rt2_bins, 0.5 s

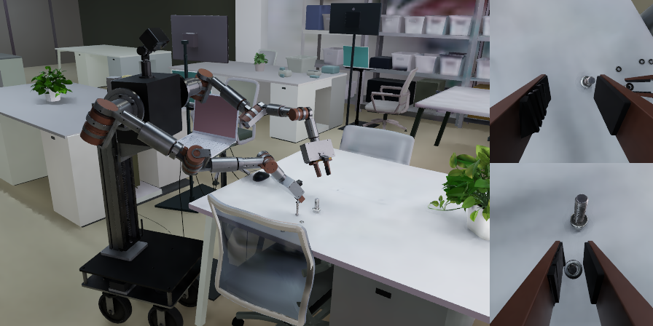R 669 20 84, 45 47 -76, 72 -69 1, 19. L 749 125 173, 37 -33 -87, -67 -75 0, 44. Camera 1027 -1680 875, -32 88 -34, 94 34 0

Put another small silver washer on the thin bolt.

0 128 128 126 128 128 128 200 128 128 128 128 128 128 102
